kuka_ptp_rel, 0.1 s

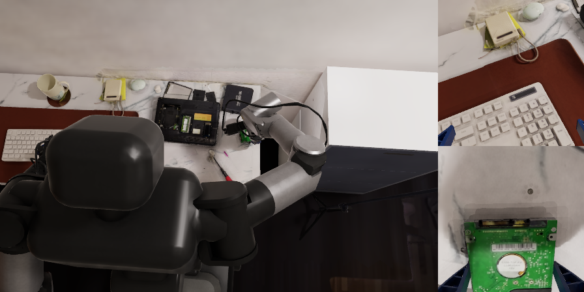R joints -43 -57 63 -79 116 -56 18, 377 -309 28, 8 4 -100, 95 29 9, 70. L joints 45 14 21 -129 -107 -43 -30, 243 325 168, 79 -20 -58, -28 -96 -5, 102. Camera -47 -203 1247, 28 2 -96, 6 -100 0

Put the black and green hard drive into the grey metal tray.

R: PTP_REL {A1 -0.42, A2 0.50, A3 0.12, A4 0.77, A5 -0.40, A6 -0.91, A7 -0.37}
R: GRIP(57.4)
